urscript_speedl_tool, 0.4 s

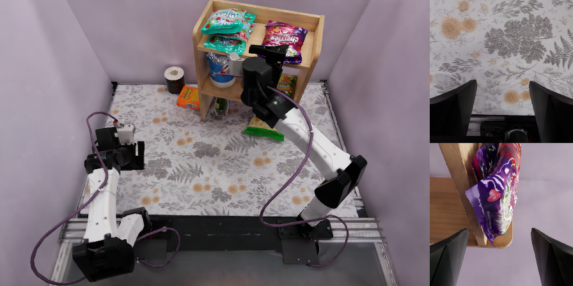R 190 491 587, 36 6 93, 1 -100 6, 79. L -317 796 389, 0 83 55, 100 0 -1, 68. Camera 951, -1 86 51, 100 2 0

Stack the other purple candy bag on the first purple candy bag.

speedl(in_tool([0.000, -0.001, -0.050, 0.00, 0.00, 0.00]), a=5) # right
rq_move(28) # right
speedl(in_tool([0.000, 0.000, 0.000, 0.00, 0.00, 0.00]), a=5) # left
rq_move(61) # left
